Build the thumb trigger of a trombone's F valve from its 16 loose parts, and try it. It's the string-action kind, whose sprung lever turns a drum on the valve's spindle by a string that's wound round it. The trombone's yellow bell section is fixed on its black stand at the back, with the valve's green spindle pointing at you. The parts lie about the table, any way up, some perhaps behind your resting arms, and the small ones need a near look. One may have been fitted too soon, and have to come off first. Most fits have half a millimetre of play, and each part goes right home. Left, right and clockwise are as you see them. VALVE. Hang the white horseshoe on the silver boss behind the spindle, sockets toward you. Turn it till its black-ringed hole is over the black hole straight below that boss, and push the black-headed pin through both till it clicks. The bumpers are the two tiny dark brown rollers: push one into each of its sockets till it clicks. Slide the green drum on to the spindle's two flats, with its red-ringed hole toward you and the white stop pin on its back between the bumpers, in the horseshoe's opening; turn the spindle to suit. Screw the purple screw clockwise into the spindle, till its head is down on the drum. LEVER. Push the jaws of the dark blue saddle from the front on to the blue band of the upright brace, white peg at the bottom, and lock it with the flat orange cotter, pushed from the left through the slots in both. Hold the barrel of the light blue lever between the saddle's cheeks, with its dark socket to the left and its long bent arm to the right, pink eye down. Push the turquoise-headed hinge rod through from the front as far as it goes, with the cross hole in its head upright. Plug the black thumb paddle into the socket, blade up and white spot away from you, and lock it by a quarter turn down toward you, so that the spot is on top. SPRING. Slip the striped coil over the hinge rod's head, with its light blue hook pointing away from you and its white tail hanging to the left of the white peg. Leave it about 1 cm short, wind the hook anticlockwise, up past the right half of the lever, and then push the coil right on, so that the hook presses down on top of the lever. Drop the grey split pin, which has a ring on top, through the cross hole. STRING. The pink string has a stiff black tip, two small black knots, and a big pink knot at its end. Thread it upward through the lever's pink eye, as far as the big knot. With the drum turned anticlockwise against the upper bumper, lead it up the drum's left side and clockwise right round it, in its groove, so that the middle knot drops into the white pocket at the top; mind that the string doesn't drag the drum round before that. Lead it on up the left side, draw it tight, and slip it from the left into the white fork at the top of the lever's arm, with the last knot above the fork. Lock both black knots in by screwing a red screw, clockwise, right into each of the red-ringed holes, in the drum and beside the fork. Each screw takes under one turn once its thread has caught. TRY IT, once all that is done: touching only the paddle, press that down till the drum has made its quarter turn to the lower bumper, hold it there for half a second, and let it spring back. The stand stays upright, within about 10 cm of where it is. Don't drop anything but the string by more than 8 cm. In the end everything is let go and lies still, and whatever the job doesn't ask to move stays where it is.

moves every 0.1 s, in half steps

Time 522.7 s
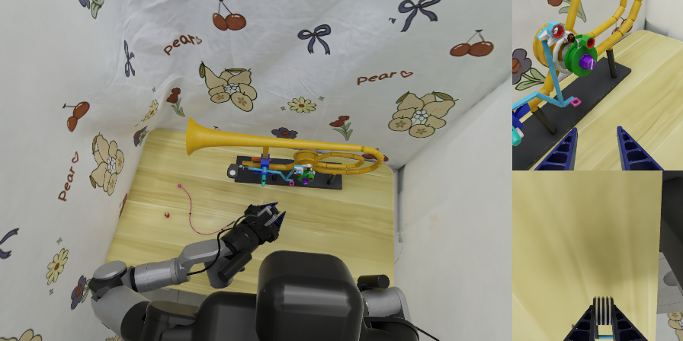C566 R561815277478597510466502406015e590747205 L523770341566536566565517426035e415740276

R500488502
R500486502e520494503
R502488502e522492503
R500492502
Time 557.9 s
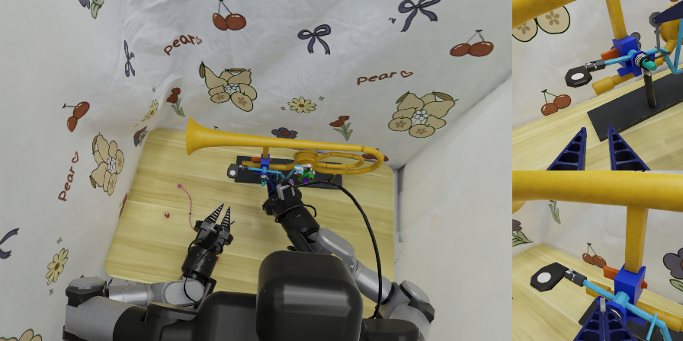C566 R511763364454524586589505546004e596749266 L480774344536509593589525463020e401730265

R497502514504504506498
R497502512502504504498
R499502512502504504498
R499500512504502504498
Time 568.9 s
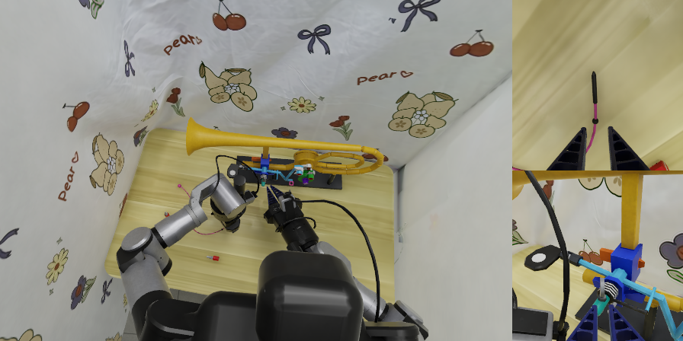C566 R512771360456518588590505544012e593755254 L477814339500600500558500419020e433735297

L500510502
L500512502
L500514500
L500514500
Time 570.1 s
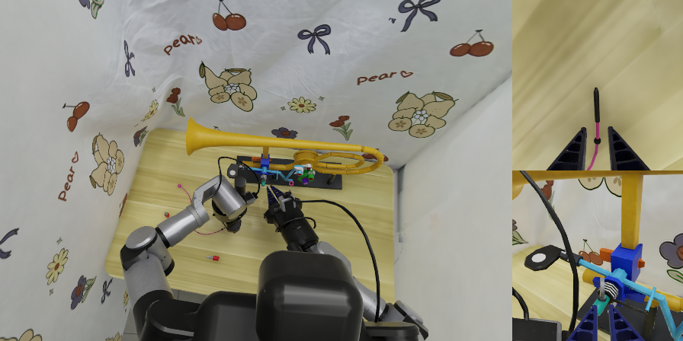C566 R512771360456518588590505544012e593755254 L478820340500600501558500419020e435735298

L498514498
L498516498
L496512498
L496510496
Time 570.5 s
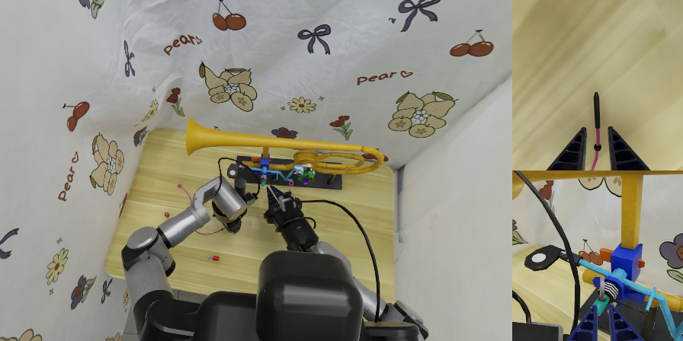C566 R512771360456518588590505544012e593755254 L478821340500600500558500419020e435736298

L498512498
L498512498
L498512498
L498512498
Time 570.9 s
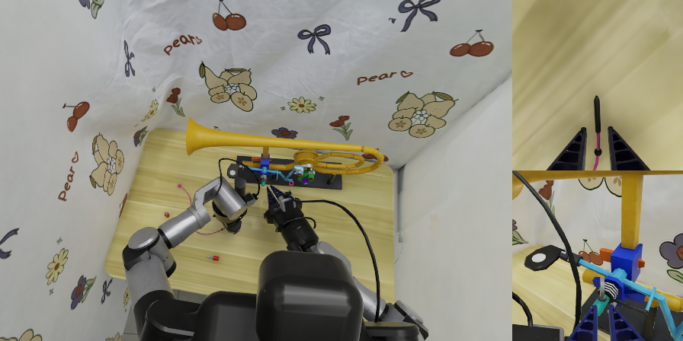C566 R512771360456518588590505544012e593755254 L478823340500600501558500419020e436736298

L500500500
L500500500
hold
hold
L498502498500500500480
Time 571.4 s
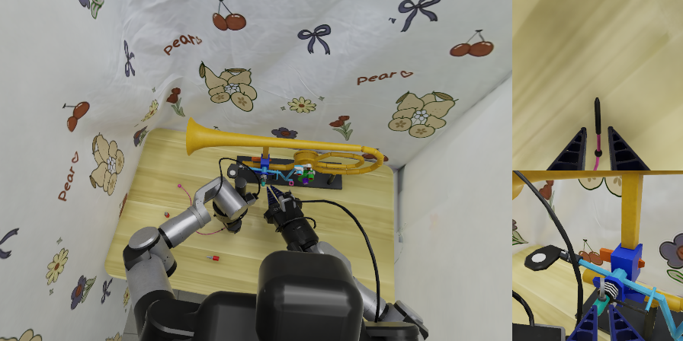C566 R512771360456518588590505544012e593755254 L478822340500600501558501419014e436736298

L498502498500500500480
L498502498500500500493
hold
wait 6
R499478488 L500492500
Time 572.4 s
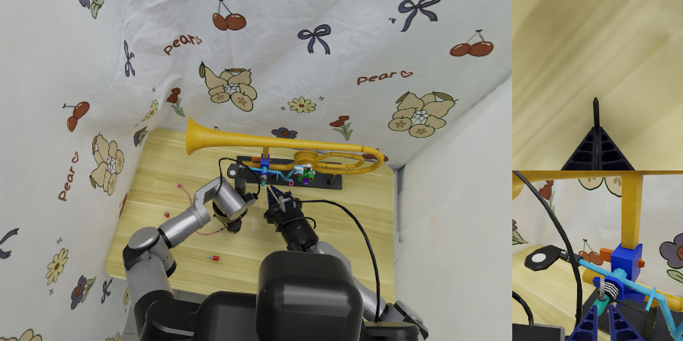C566 R513771360456518588590505544012e593754254 L478822340500600501558500419003e436736298

R499460478 L500484500
R495456478 L500480502
R495464484 L502480506
R497470488 L502482506
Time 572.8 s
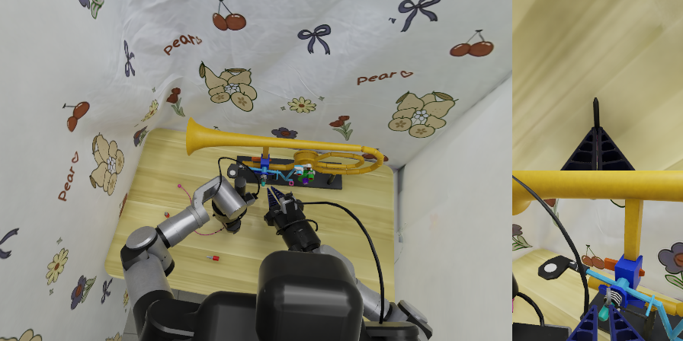C566 R513763356456518588590505543012e595754254 L477820340500600500558500419004e435735298

R497478490 L504486506
R498490494 L504484506
R498496498 L502480506
L502480506
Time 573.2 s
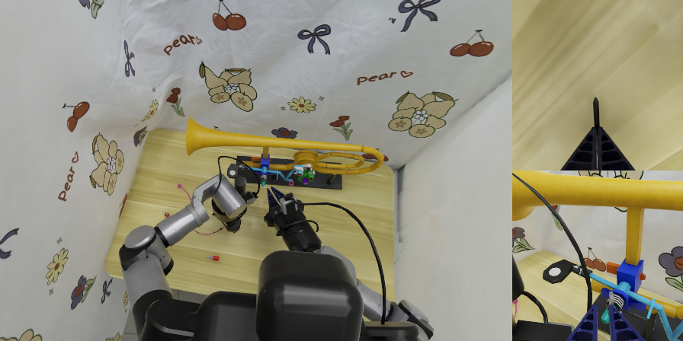C566 R512761355456518588590505544012e596753254 L477817340500600500558500419004e434735298

L502484506
L502484506
L502482506
L504482506
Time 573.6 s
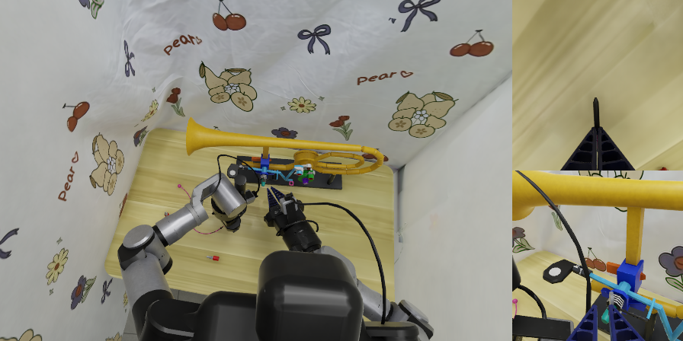C566 R512761355456518588590505544012e596753254 L477815340500600500558500419004e433734299

L504488506
L502492506
L502494504
L502494504
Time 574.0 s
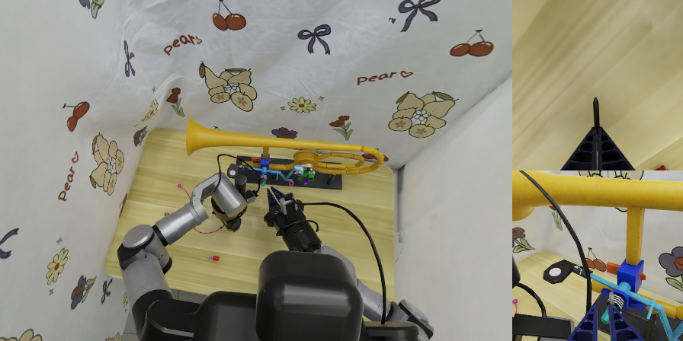C566 R512761355456518588590505544012e596753254 L478815340500600500558500419004e433734299

L502496504
L500496504
L500496504
L500498502
L502498502
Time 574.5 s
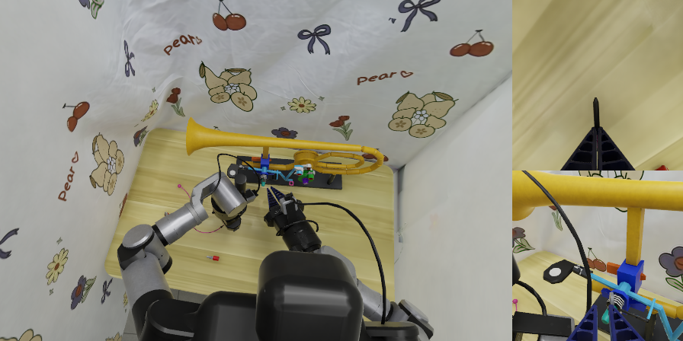C566 R512761355456518588590505544012e596753254 L478814340500600501558501419004e433733299

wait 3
R500506502498500502500e500500500
R504520504490502505500e500500502
R513542509482504507500e500500504
R519558513477508509500e500498506
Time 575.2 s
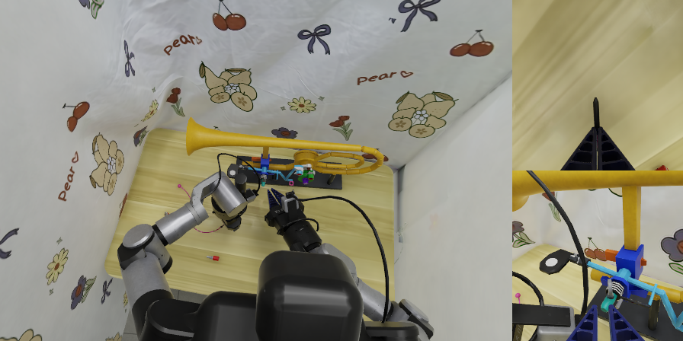C566 R513767355457524587590513541012e596753255 L478814340500600501558501419004e433733299

R525572512469510514500e501498508
R529584510461512516500e501498508
R535590510457516521500e501498510
R534592506455520523500e499498510
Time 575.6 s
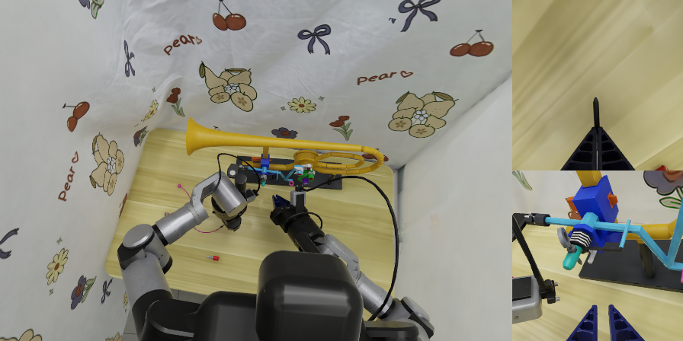C566 R519786356460544580590537525012e596753256 L478814340500600501558501419004e433733299

R536592502453522525500e499496512
R536588498450524529500e501496512
R538582494450528531500e501496512
R534572492452530531500e501496510
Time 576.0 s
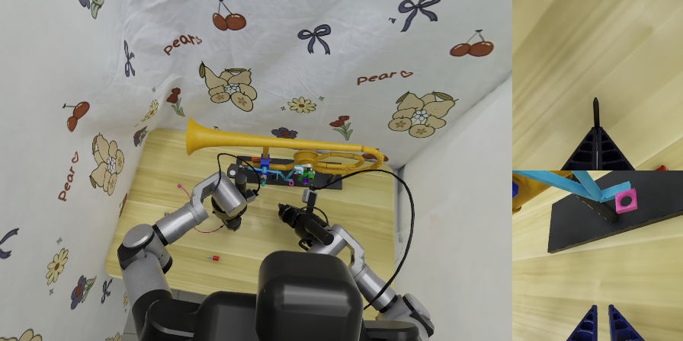C566 R525804354461563567580560491012e596752259 L478814340500600501558501419004e433733299

R529564488452530533500e501496510
R525550488456530533500e501496510
R521540489460530531500e501496510
R517530491462528530500e501496510
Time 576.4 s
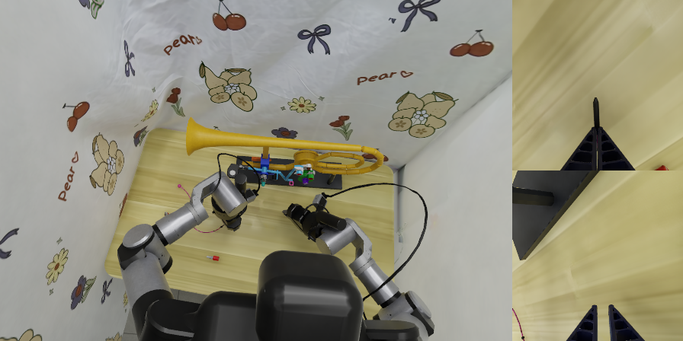C566 R529813351456572553557568454012e596751261 L478814340500600501558501419004e433733299

R516522495466526528500e501496510
R512514499471524524500e501498508
R508510499477518519500e500498506
R506506500485514515500e500498504
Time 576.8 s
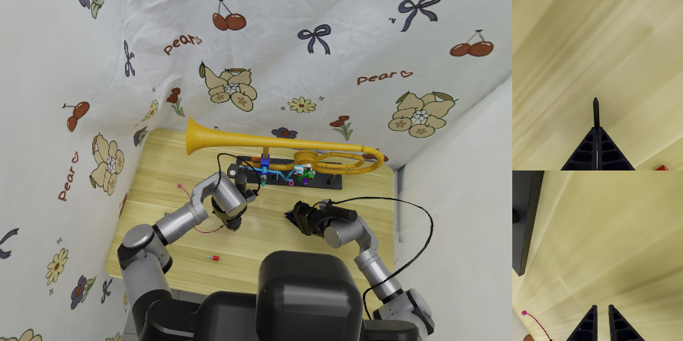C566 R530816350451574546537565434012e596750263 L478814340500600501558501419004e433733299

R504502502491510509500e500500500
R504502502496504504500e500500500
hold
hold
